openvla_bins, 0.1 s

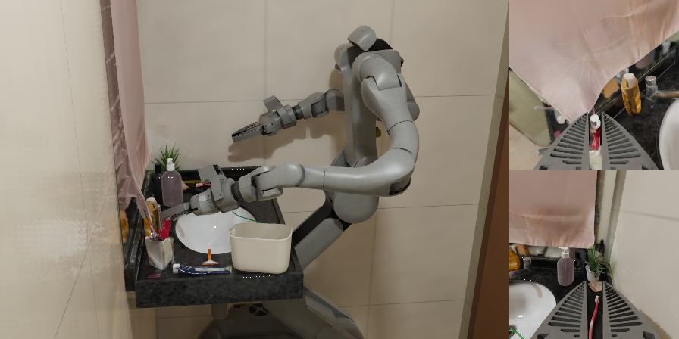R -71 -125 2155, -93 37 6, -11 -43 90, 24. L -255 132 1632, -86 30 42, 45 3 89, 18. Camera 836, 0 -94 -34

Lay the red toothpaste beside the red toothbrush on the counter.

128 128 128 128 128 128 55 129 124 128 128 128 128 0
